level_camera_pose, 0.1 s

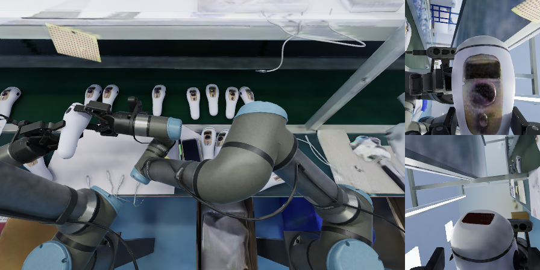R -388 478 323, -98 -17 5, -17 98 -10, 87. L -397 476 276, 91 -24 33, -26 -97 2, 60. Camera 757, 1 88 48, 100 -1 0
R403619331402483505483598490087 L401619319591476533474403502060

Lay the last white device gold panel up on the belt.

R405620331402483505483598490087 L401619319591476533474403502020
